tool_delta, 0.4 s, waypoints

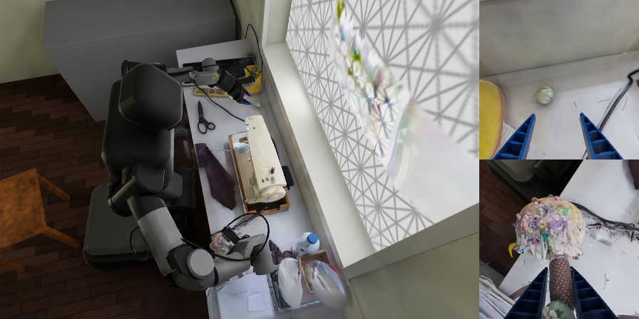R -29 1292 249, -36 91 22, 66 9 74, 26. L 44 1277 1016, 68 73 3, 5 -1 -100, 51. Camera 1381, 0 89 46, 100 0 0

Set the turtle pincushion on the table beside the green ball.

R577515460494501552474 L501562408464510533501
